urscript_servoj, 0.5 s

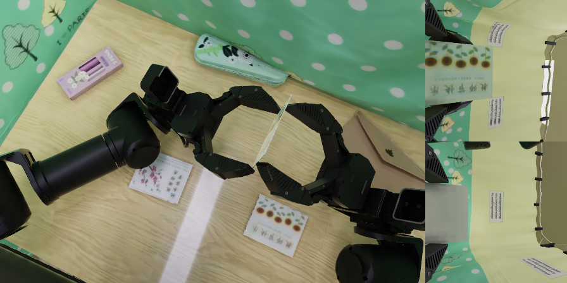R joints 9 -37 12 -106 -61 -18 73, 340 -99 294, 6 88 48, 100 -6 0, 88. L joints -17 16 -42 -82 48 -25 -66, 342 -101 253, -7 -86 51, -100 8 0, 98. Camera 184 -72 765, 23 9 -97, 38 -93 0
servoj([0.1649, -0.6410, 0.2051, -1.8535, -1.0698, -0.3132, 1.2766]) # right
rq_move(48) # right
servoj([-0.2921, 0.2763, -0.7364, -1.4245, 0.8423, -0.4322, -1.1447]) # left
rq_move(23) # left

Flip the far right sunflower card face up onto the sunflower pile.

servoj([0.1632, -0.6430, 0.2021, -1.8531, -1.0736, -0.3123, 1.2761]) # right
rq_move(72) # right
servoj([-0.3077, 0.2868, -0.7657, -1.4188, 0.8563, -0.4501, -1.1311]) # left
rq_move(68) # left
